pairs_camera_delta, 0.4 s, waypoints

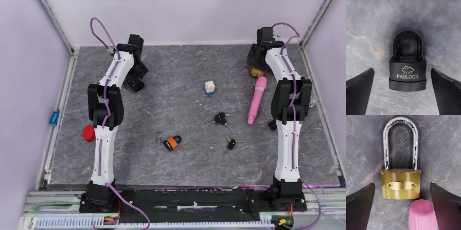R 392 -208 1168, 27 -1 96, 90 36 -25, 79. L -181 -152 1154, -27 17 95, 74 -59 32, 80. Camera 979, -3 -47 -88

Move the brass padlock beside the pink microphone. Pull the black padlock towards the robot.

R: position x=-1 y=+5 z=+16 rotation rx=+1.1 ry=+0.1 rz=+0.2 grip=-1 | L: position x=+3 y=+8 z=+18 rotation rx=+1.3 ry=-0.3 rz=-0.5 grip=-1
